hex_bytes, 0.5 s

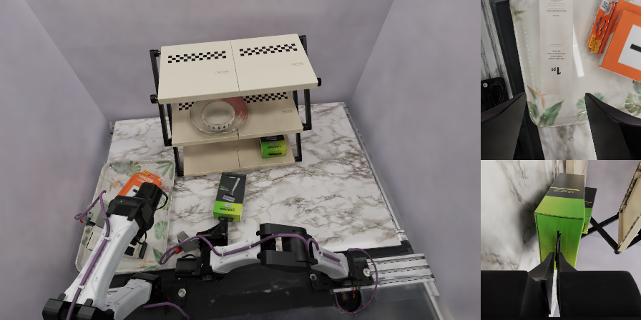R -78 901 336, -2 30 95, 1 -96 30, 3. L -370 810 261, -70 71 6, 10 1 100, 71. Camera 962, -2 83 55, 100 2 0

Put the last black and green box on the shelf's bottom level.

8148E27CB7758047EAFFF8077FD80580580F7FF224
